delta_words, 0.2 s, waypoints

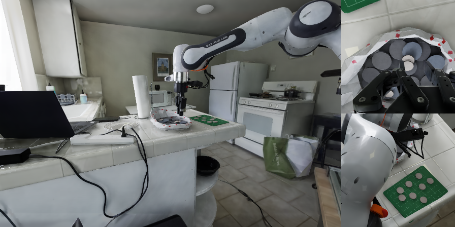R 50 166 777, -2 100 -1, 20 -1 -98, 41. Camera 237, 0 21 98, 100 2 0

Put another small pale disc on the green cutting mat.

R left 17 down 12 away 5 tipaway 1 cw 1 tipright 1 close 1
